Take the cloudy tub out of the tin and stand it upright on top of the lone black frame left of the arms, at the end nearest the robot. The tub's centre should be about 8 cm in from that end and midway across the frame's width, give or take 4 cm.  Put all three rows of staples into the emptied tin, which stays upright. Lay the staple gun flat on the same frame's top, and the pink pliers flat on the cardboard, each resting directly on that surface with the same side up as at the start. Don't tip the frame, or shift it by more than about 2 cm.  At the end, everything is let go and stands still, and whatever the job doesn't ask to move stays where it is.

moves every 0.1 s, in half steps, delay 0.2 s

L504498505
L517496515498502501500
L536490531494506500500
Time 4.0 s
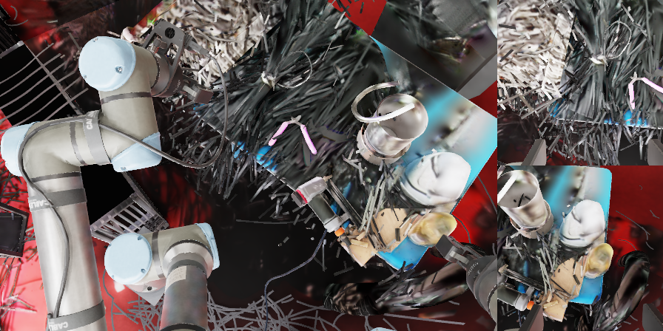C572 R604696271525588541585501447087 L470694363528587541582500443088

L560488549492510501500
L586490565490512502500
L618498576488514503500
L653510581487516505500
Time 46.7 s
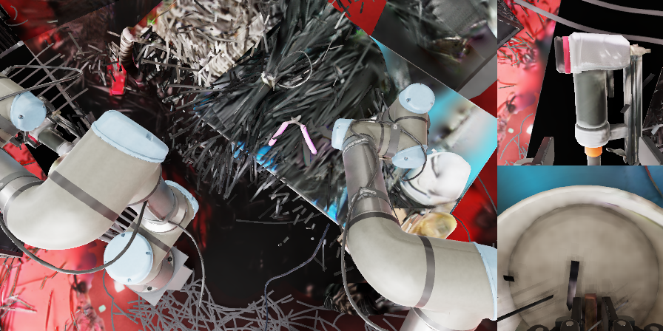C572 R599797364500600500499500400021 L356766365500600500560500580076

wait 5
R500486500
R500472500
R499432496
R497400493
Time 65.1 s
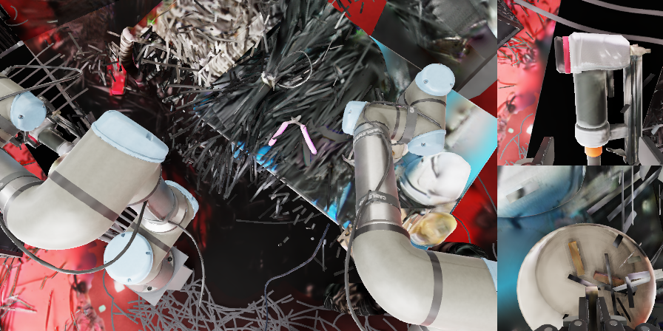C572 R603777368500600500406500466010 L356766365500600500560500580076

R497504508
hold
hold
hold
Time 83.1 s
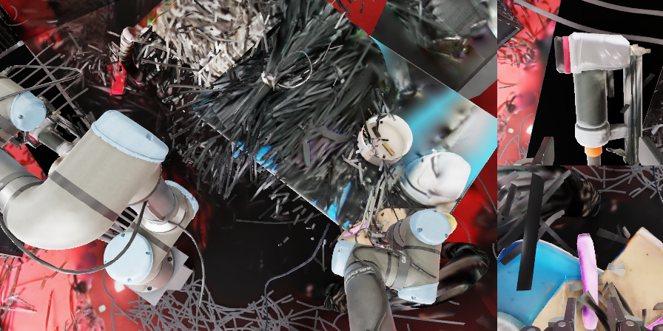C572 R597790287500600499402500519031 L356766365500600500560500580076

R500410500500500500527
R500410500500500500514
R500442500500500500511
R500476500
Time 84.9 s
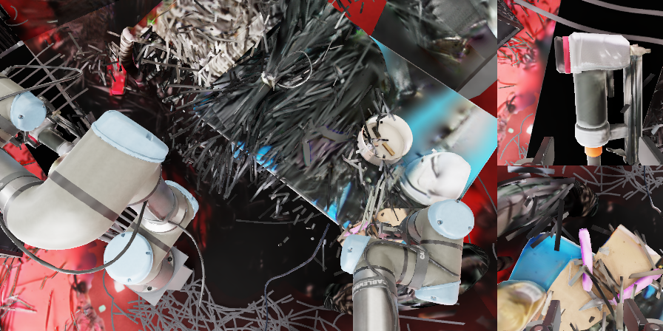C572 R597769287500600500402500519059 L356766365500600500560500580076

done
